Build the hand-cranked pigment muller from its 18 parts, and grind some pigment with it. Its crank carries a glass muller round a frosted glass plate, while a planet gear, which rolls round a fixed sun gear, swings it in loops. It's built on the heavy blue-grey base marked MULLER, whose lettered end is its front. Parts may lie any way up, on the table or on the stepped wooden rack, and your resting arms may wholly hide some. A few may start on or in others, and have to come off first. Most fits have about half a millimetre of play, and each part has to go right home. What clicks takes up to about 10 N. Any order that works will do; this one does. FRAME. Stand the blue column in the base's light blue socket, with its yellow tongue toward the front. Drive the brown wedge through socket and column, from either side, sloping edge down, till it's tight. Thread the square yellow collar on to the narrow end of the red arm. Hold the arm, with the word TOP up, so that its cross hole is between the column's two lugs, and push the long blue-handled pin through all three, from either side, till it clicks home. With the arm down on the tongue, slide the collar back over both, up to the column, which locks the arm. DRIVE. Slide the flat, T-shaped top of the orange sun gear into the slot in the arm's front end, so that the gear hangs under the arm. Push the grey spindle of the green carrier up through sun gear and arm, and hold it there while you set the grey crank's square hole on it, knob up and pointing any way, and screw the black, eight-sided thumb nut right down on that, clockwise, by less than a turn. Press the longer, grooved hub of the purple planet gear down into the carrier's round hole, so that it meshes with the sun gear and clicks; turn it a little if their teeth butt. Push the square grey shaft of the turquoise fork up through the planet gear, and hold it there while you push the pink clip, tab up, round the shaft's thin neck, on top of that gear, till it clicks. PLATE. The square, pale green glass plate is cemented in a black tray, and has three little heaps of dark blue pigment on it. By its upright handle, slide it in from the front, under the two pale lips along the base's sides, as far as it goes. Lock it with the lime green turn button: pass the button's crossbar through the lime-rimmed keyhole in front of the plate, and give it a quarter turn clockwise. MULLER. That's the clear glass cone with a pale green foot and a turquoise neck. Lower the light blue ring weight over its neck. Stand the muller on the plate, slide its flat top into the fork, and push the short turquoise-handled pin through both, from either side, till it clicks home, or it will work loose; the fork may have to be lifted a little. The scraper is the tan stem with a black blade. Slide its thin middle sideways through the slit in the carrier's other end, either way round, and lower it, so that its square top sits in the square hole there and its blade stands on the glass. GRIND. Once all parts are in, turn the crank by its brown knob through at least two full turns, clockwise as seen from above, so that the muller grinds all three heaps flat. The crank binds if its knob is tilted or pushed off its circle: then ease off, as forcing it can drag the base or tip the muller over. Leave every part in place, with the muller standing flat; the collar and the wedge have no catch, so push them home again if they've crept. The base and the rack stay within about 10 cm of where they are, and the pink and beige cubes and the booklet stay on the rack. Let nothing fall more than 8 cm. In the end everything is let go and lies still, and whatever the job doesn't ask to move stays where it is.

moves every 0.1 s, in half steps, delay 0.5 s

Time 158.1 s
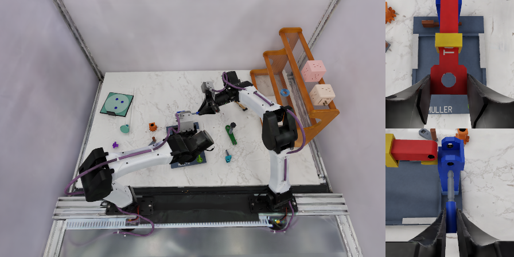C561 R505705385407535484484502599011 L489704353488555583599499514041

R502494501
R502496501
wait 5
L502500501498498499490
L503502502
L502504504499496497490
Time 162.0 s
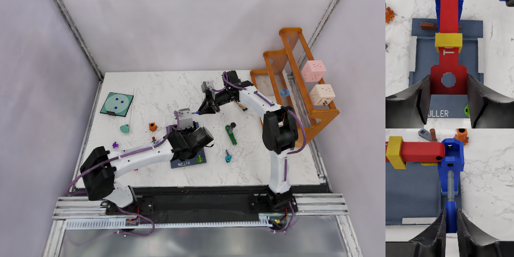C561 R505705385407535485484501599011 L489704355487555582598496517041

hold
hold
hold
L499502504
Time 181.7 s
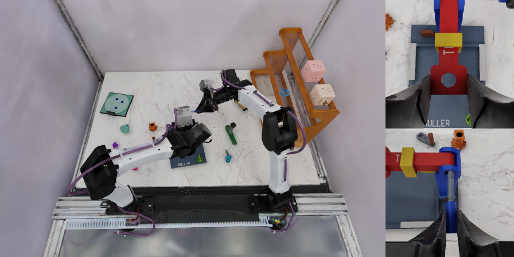C561 R503703385407535486485499599011 L488705360488555583599497517041

R490516493
R492516494
R492514494
R500500500500500500490
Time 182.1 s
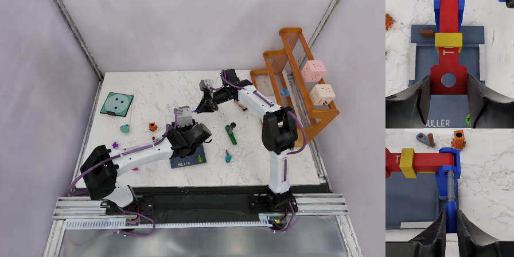C561 R503703385407535486485500599011 L488705360488555583599497517041

hold
hold
hold
R504504498
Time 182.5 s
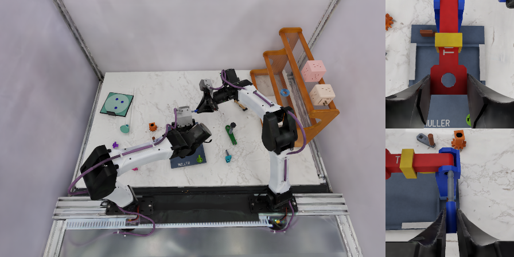C561 R503703385407535486486501599011 L488705360488555583599497517041

R508508496499498497490
R513514495
R515516493499496494490
R515516493499498494490
R515514493496498495490
R512512496
R511512498
R510512500
R509510501
R509506504
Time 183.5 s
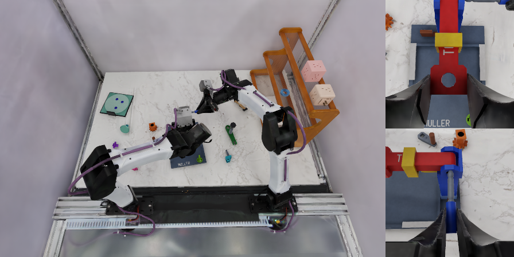C561 R503703385408536485484500599011 L488705360488555583599497517041

R508498506
R509498508
R509498508
R506496509
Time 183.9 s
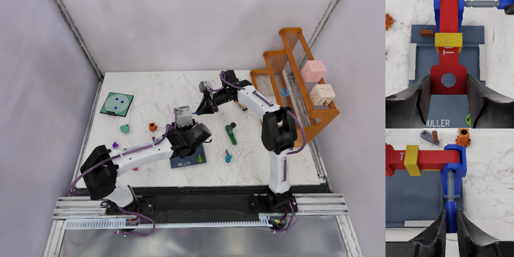C561 R503705383408536483483503599011 L488705360488555583599497517041

R506496509
R504498508
R504500505
R504502505
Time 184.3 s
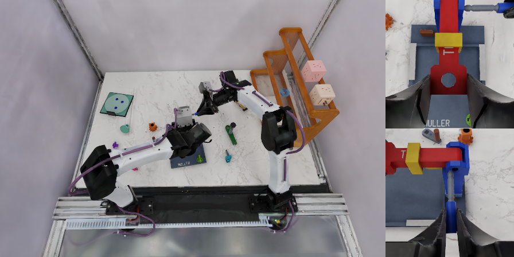C561 R503705383409537483483503598011 L488705360488555583599497517041

R503502502
R503502502
R503502502
R503502502
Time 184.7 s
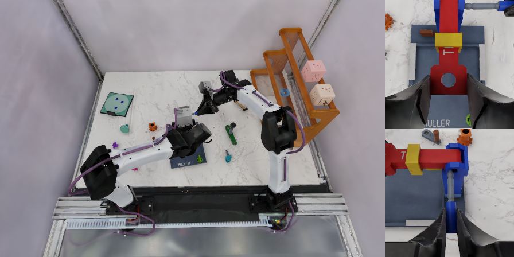C561 R503704383408537483483502598011 L488705360488555583599497517041

hold
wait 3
R499502502
R498502503502502501490
R495502504
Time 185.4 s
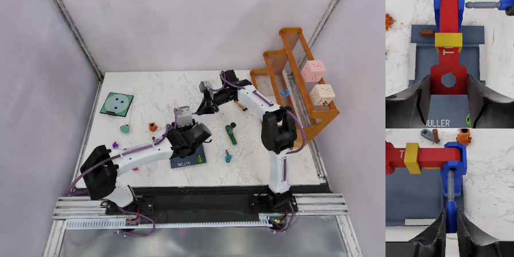C561 R503704384408537484483502599011 L488705360488555583599497516041

R493502503
R494502498
R492504494
R490504493
R490504493
R491506492
R488506489
R488506489
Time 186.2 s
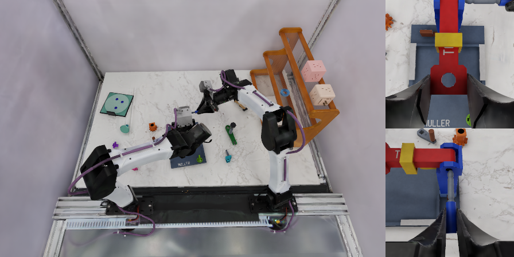C561 R503704385408537485484500599011 L488705360488555583599497516041

R489506488
R490506486
R490506486
R490506486
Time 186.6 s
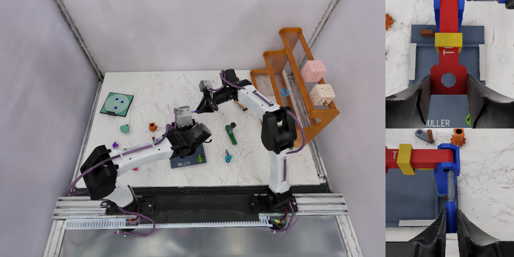C561 R503704386408537486485499599011 L488705360488555583599497516041

R490504486
R492500490
R491496492
R500500500500500500490
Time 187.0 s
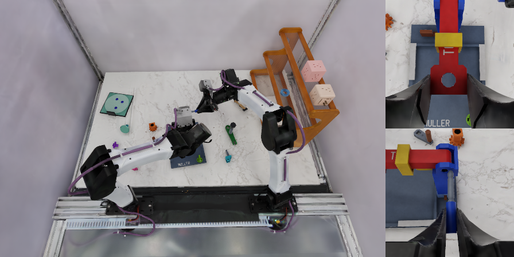C561 R503704386408537486485500599011 L488705360488555583599497516041

hold
hold
hold
R507496497502498501490
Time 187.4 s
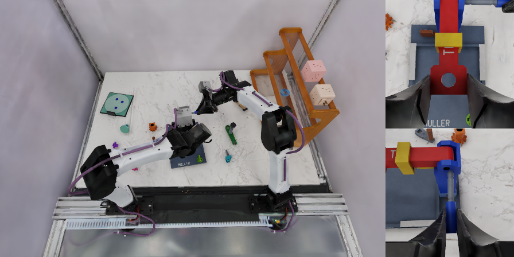C561 R503706385408537486486502599011 L488705360488555583599497516041

R515490493501494503490
R513490492501494503490
R512490494
R508486498
R506486502
R506484502501498506490
R507484505503498507490
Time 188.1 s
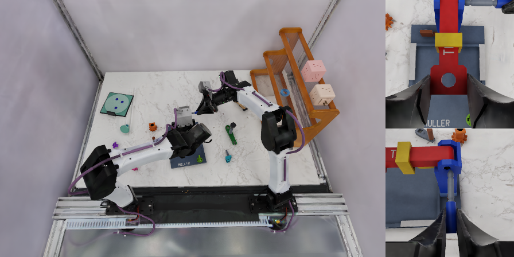C561 R503706384409538485485503599011 L488705360488555583599497516041

R507484505
R505486506
R504488505
R505490506
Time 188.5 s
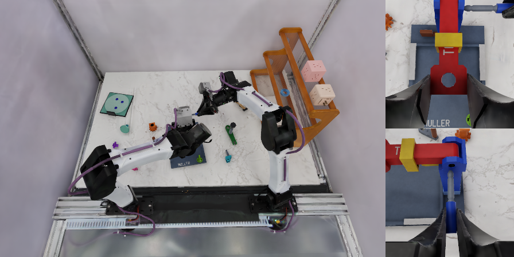C561 R503706384409538484485503599011 L488705360488555583599497516041

R504492505
R504496505
R501498503
hold
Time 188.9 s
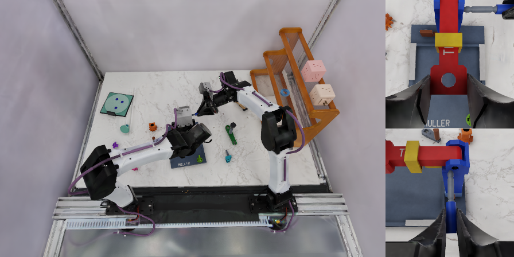C561 R503705383408536483483503598011 L488705360488555583599497516041

hold
hold
R499498502
R498498503501502498490
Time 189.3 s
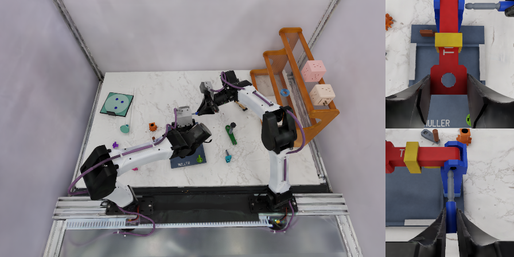C561 R503705384408535483483502599011 L488705360488555583599497516041

R496498502
R495498504
R493500503
R492500502
R491500503
R492500502
R488502499
R487502498
R487502498
R488504496
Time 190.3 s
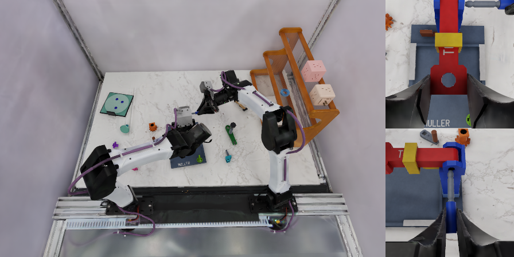C561 R503704384408535484483502599011 L488705360488555583599497516041

R491504496
R492504497
R492504497
R492504497
